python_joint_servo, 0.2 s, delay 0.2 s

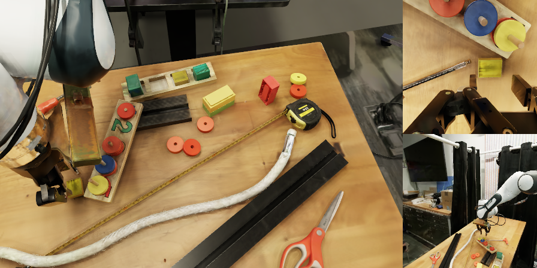R joints -19 49 7 -90 -11 139 67, 682 -155 53, 0 -2 -100, 96 28 0, 43. Camera 869 92 601, -46 0 -89, 0 100 0
arm.servo_j([-0.332, 0.852, 0.130, -1.562, -0.186, 2.420, 1.176])
arm.gripper.move(0.043)

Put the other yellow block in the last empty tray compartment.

arm.servo_j([-0.340, 0.902, 0.140, -1.518, -0.183, 2.417, 1.147])
arm.gripper.move(0.044)
